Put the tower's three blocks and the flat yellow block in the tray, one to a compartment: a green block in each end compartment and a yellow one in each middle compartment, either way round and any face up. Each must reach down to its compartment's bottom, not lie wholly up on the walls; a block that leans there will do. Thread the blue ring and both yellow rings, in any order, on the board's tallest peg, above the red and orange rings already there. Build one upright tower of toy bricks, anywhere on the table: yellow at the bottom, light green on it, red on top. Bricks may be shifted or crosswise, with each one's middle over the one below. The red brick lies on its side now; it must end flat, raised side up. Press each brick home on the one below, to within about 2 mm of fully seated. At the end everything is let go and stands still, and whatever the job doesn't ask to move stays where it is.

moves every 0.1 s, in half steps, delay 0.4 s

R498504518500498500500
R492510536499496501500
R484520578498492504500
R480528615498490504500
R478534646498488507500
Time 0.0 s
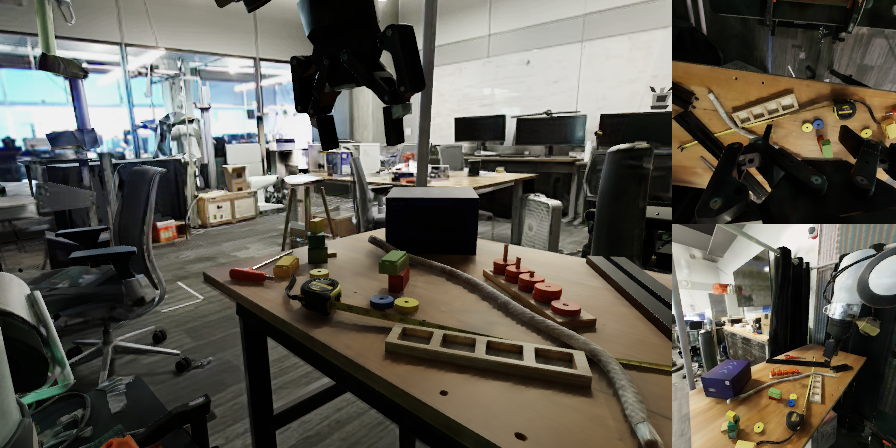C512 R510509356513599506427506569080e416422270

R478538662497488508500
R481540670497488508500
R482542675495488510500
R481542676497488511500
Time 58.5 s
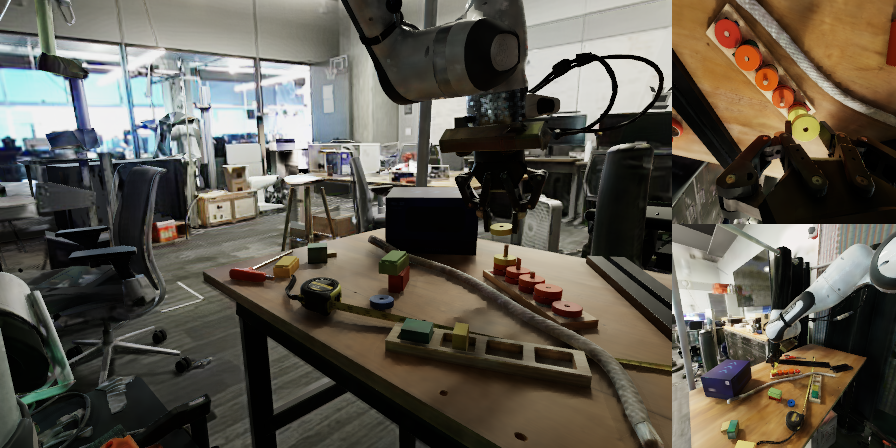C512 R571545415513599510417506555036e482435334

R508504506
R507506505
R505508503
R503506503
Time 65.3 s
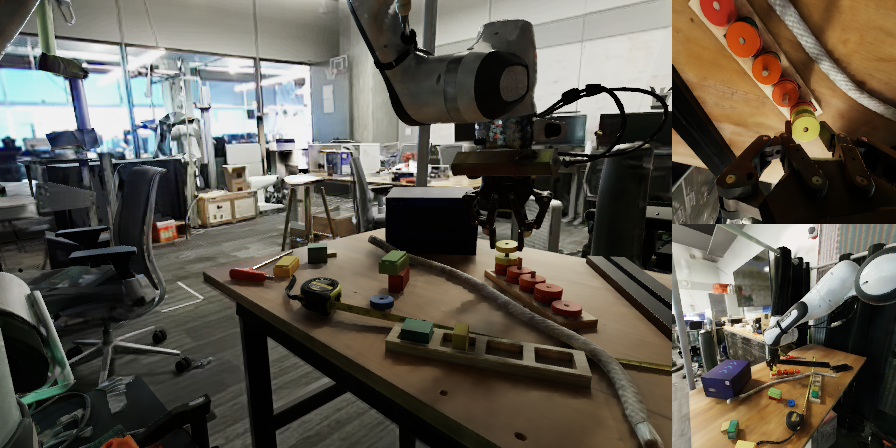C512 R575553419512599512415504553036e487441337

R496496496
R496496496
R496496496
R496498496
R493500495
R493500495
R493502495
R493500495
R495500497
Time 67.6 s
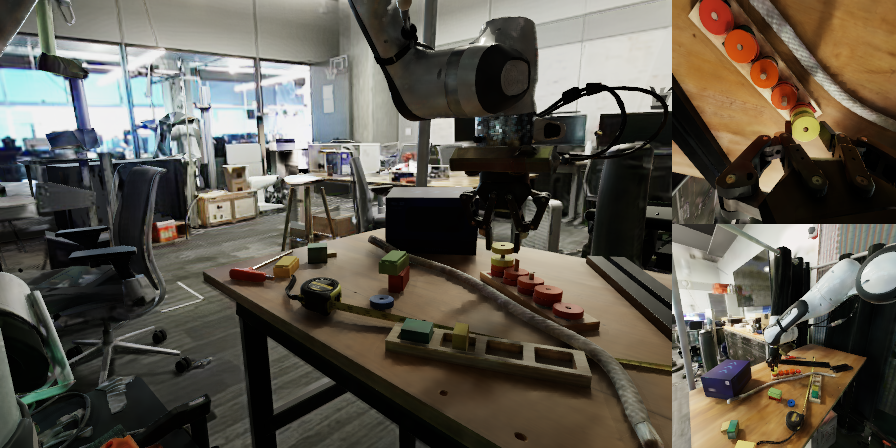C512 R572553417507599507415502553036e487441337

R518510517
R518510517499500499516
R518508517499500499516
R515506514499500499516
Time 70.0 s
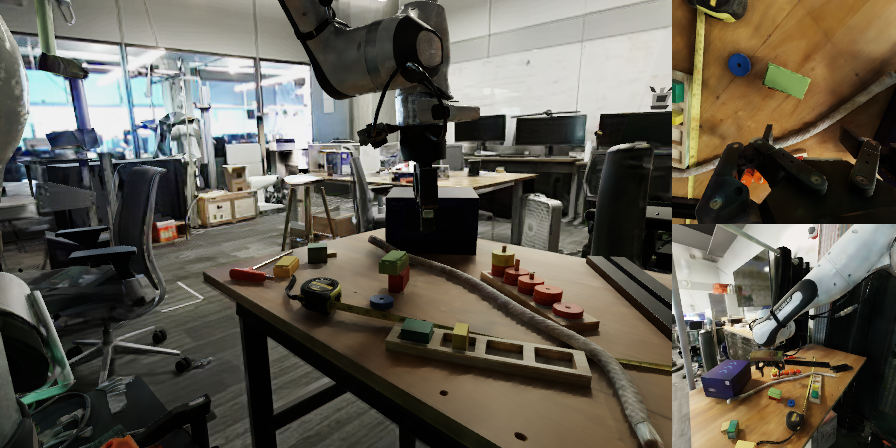C512 R538545419501600497515503599080e468429336

R470520473506512500500
R479506476506510500500
R484498479506508500500
R485494481506508500500
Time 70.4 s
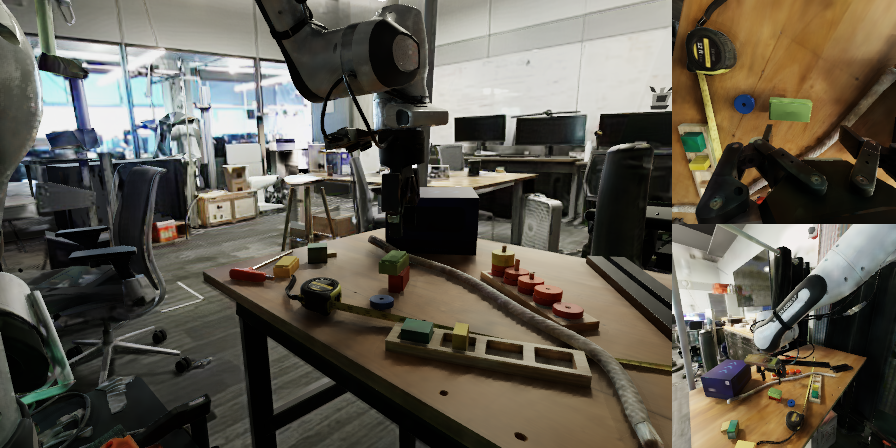C512 R529547417500600498539502592080e465427333

R485494481506506500500
R484496479
R483500481
R485504484
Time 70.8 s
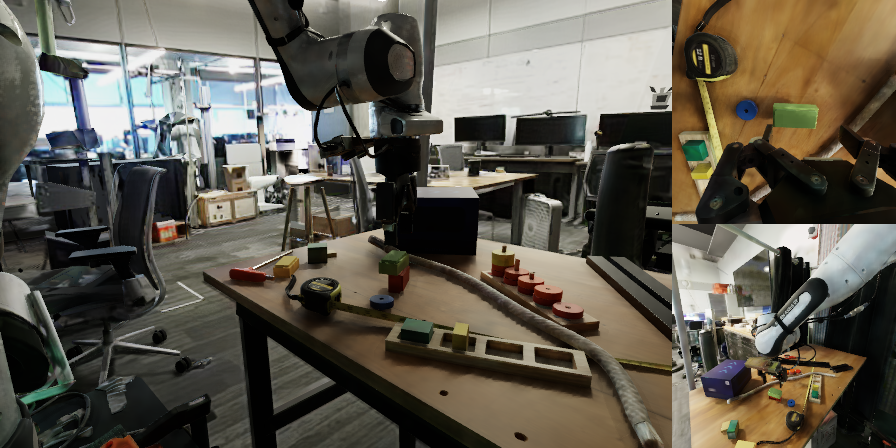C512 R528549416500600498541502591080e464426333

R492506491
R497506497
R501504501
R504502504
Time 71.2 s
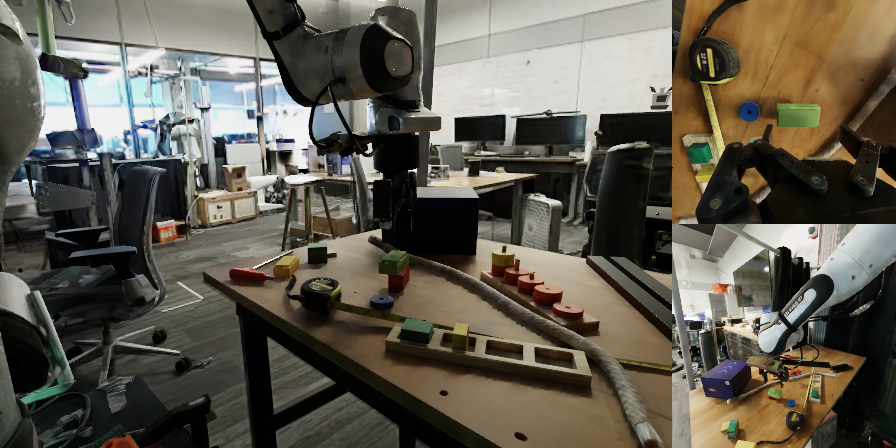C512 R527548415500600501543499590080e463425331

R504502504
R504502504
R504502504
R504502504
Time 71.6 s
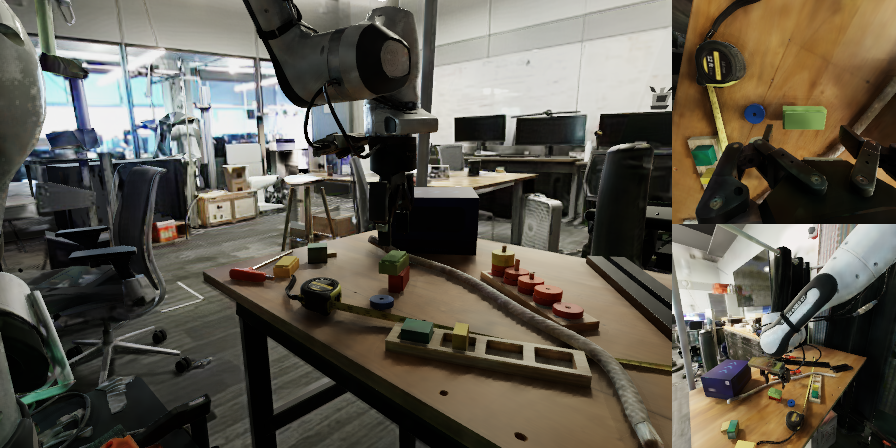C512 R525548413500600500544500590080e463424330

R504502504
R504502504
R504502504
R504502504
R504502504
R503502503
R501504501
R501502499
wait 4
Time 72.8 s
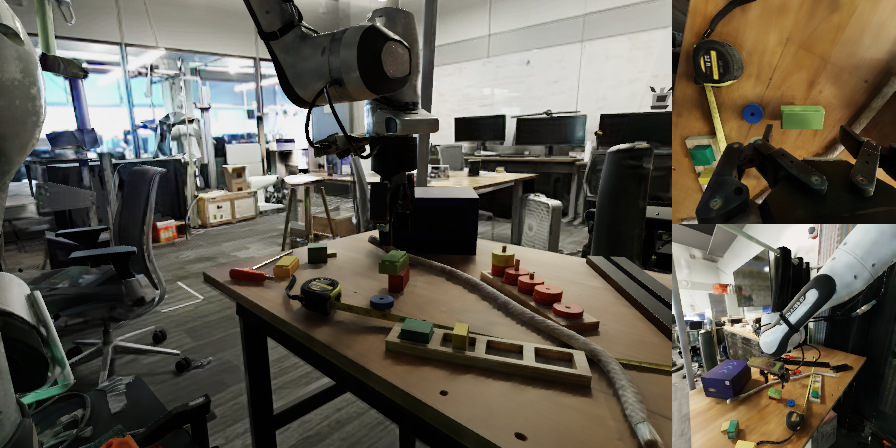C512 R526549414500600500544500590080e463424331

R499514499
R499526499
R499534501
R500530503
R500528503
R498524504
R498522504
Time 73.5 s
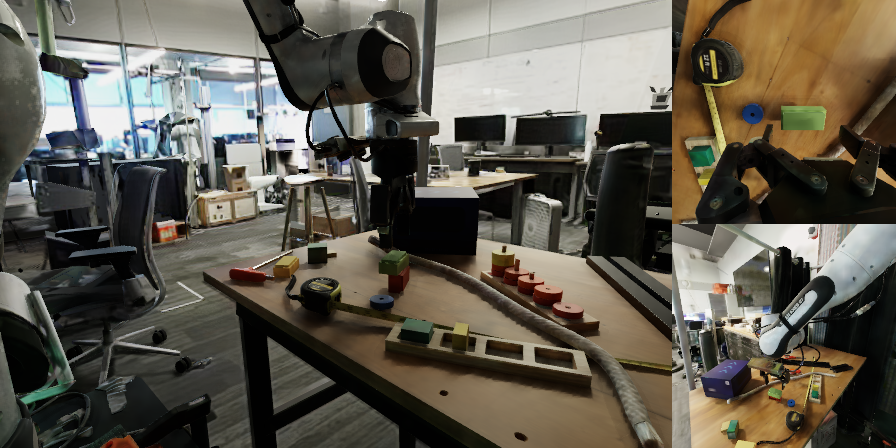C512 R526550414500600500544500590080e463425331

R498522504
R496522504
R496522504
R496516504
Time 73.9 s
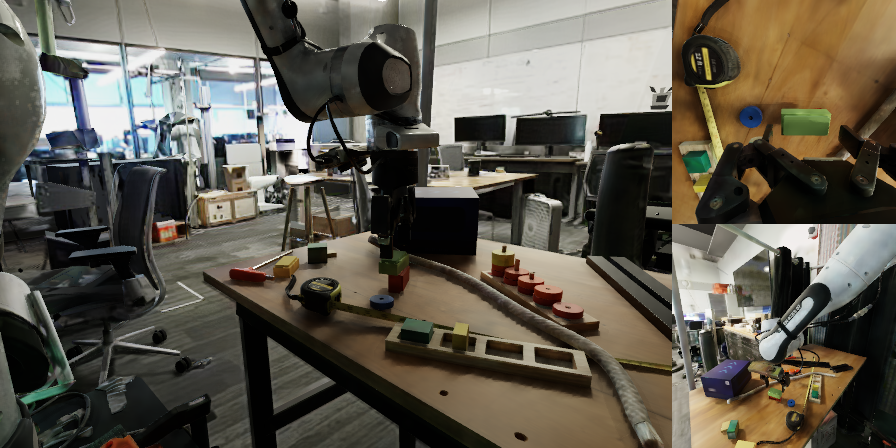C512 R526554414500600499544501590080e464426333

R496512504
R496506504
R494502505
R494502505
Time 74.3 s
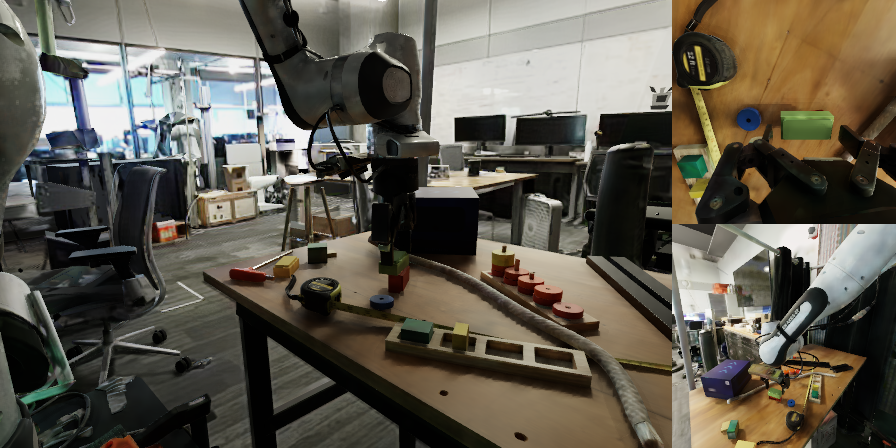C512 R527557414500600499544501590080e465427335

R494502505
R494502503
R494502500501498501460
R497502497500498500460
R499502496500498500460
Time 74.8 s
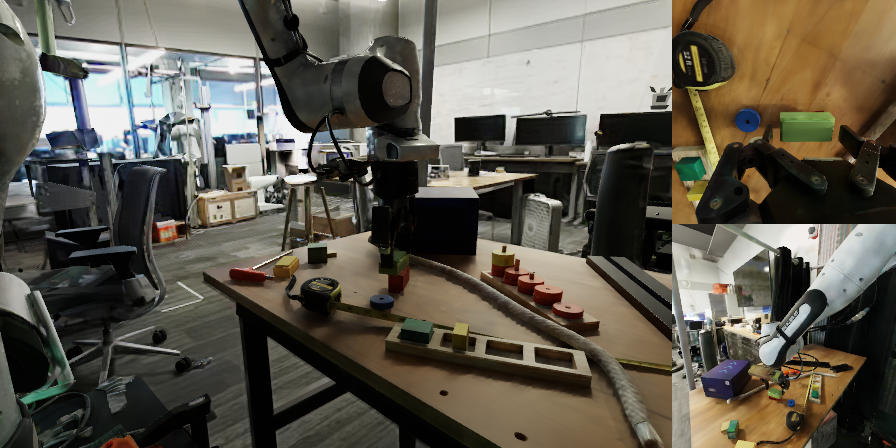C512 R526558414500600499545501590080e465428335

R500502494500500500460
R500502494500500500460
R500502494500500500460
R500502494500500500460
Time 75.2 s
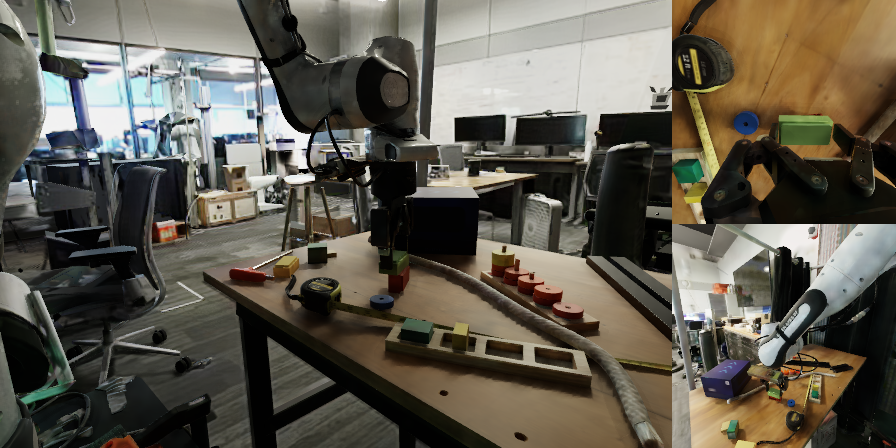C512 R526558415500600500544500590066e465428336

R500502494
R500502494
R500502494
R500502494
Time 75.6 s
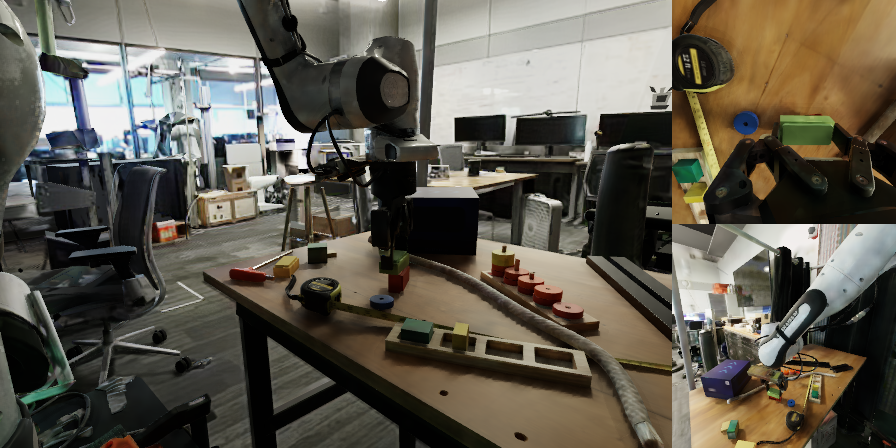C512 R526558415500600500543500590064e465428335

R500502494
R500502494
R500502494
R500502494
R500502494
R500502494
R500502494
R500502494
R499474496
R499444496
R460428512500492500490
R422416527499486501490
R379432542497480500490
R354452550496476498490
R341474551493478498490
R342486548493480498490
R352492544495480497490
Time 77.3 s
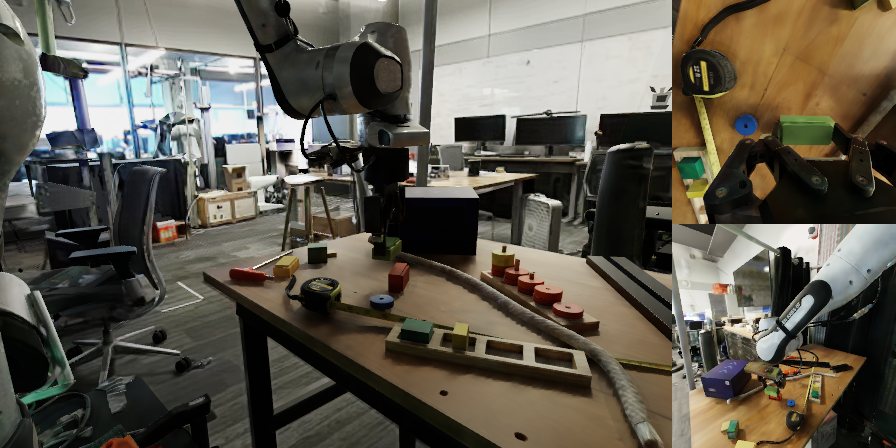C512 R521551419500600502539498592064e463426333

R362496543495480497490
R392514532495488497490
R419534524495494494490
R457554515495500494490
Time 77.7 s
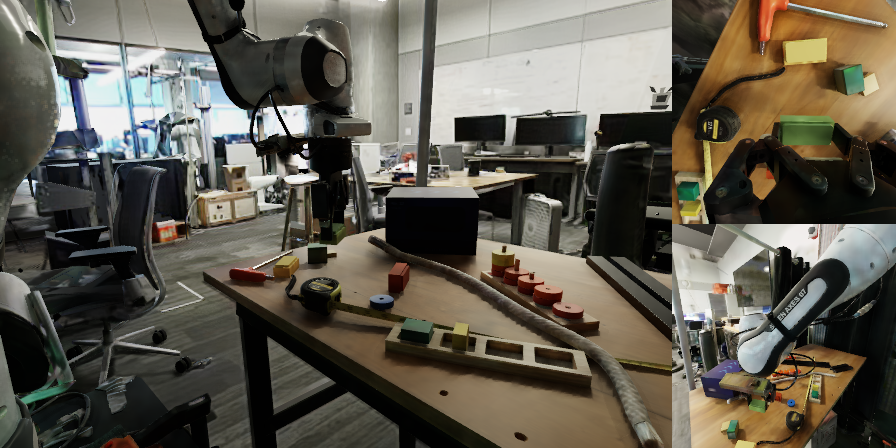C512 R497548430498600503525498597064e457424333

R480568510495504494490
R495554507497506494490
R503532506497506494490
R504510504497504494490
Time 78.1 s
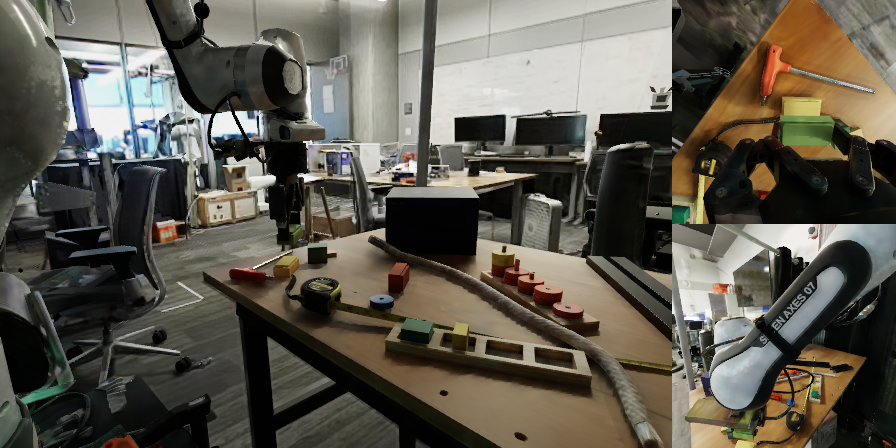C512 R478551435497600502516499599064e453425335

R503496506499504496490
R503492506499504496490
R503492506499504496490
R503492506499504496490
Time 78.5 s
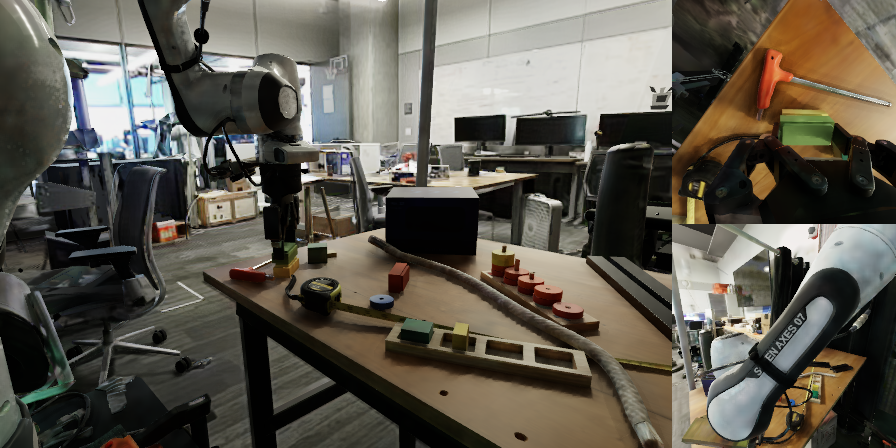C512 R476559436498600500516500599064e453428339

R501494504
R501496501
R503498497
R503500495
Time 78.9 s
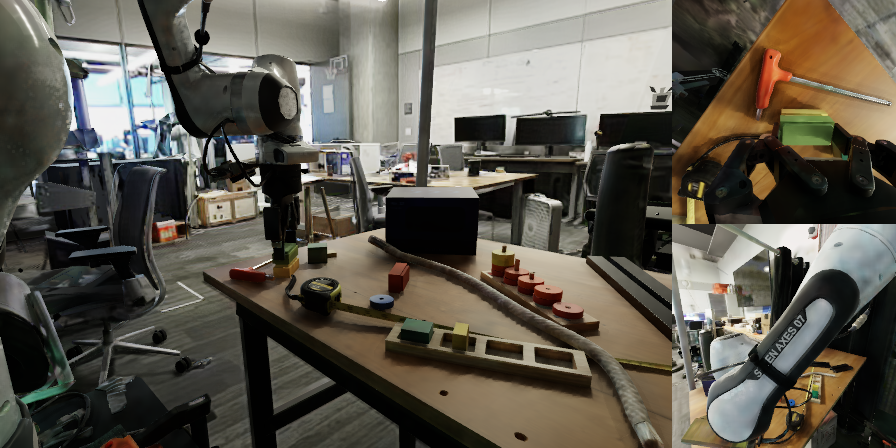C512 R477559436499600501517500599064e453428340

R503500495
R502500496
hold
hold
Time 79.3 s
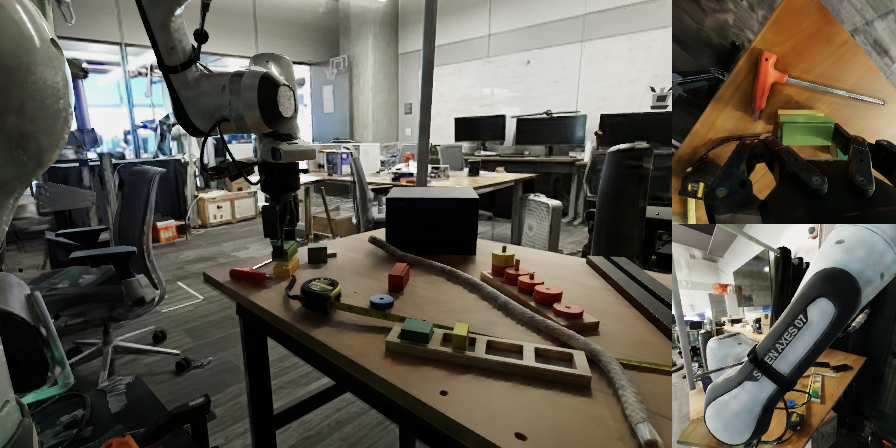C512 R476558437500600501518499598064e453428340

hold
R500504500
R501508499
R503512500
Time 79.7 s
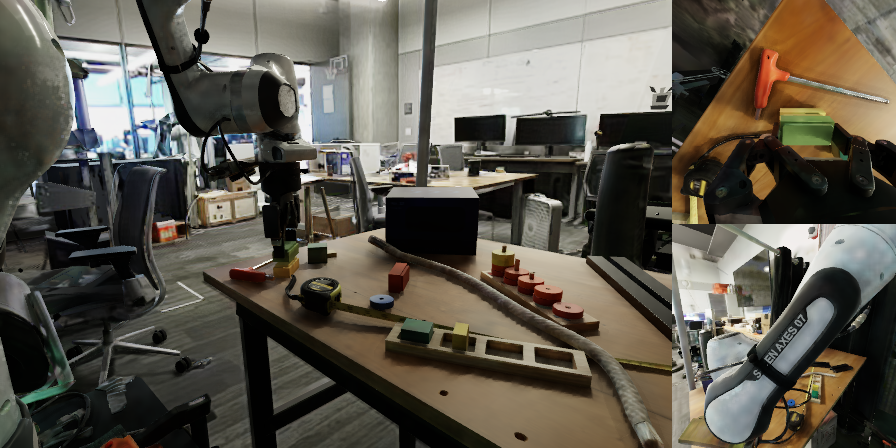C512 R477558436500600500518500598064e453428340

R503518500
R501516501
R501514501
R501510504
R501508504
R501508504503500500516
R501508504503500500516
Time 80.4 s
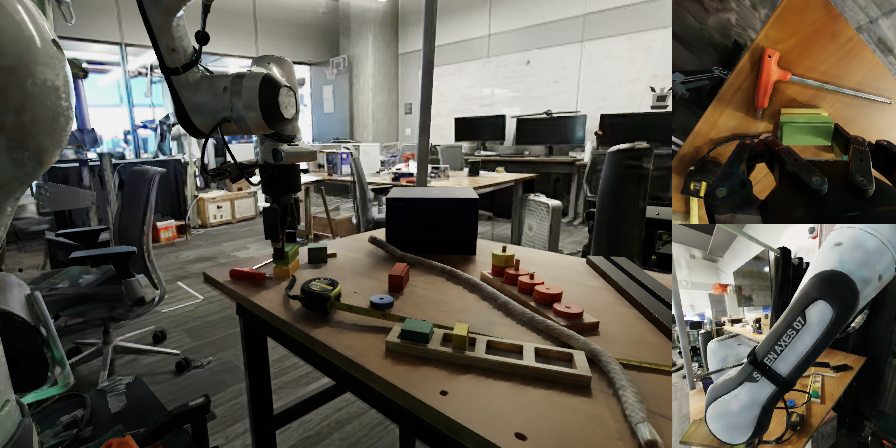C512 R477559436500600499518501598064e453428340

R501506504503500500515
R501506504503500500510
R501504504
hold
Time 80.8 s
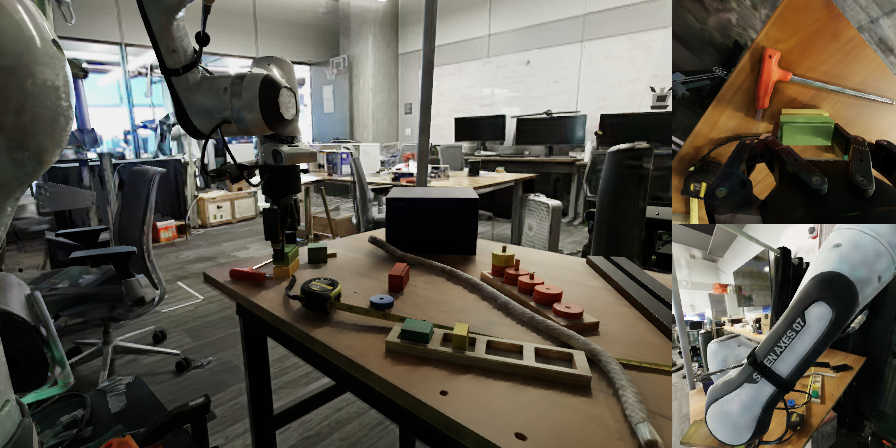C512 R477560436500600499518501598066e453428340

hold
hold
hold
hold
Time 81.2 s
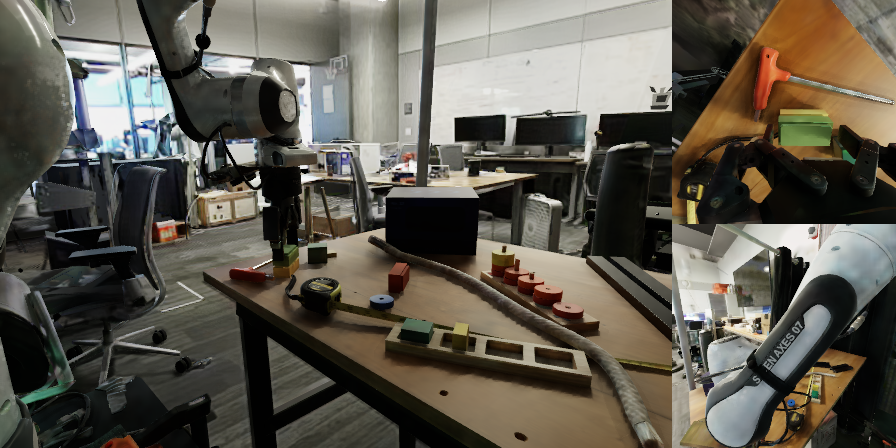C512 R477560436500600500518500598079e453429341

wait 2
R499520499
R500542497
R500542497
R500534497
R499518499
R499504499
R499498501500500500473
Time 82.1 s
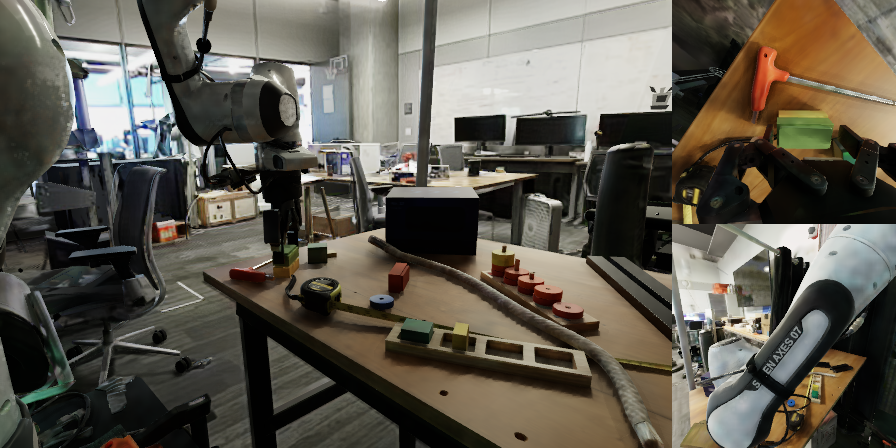C512 R477563437500600500518500598079e453429342

R499496501500500500473
R499496499500500500476
R497496500500500500485
R499498499500500500516
